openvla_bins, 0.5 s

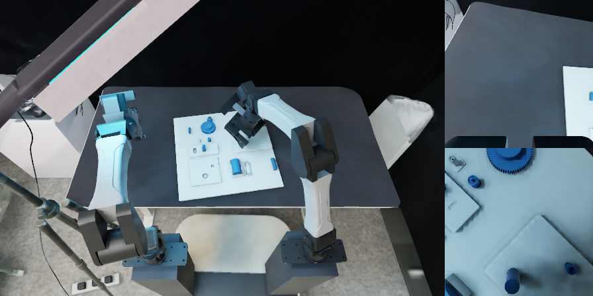R 98 -30 1032, -26 35 90, 60 -67 44, 73. L -285 -37 887, -16 -19 97, 97 -19 12, 0. Camera 917, 0 -55 -84

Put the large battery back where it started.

118 154 110 128 92 67 255 128 128 128 128 128 128 0
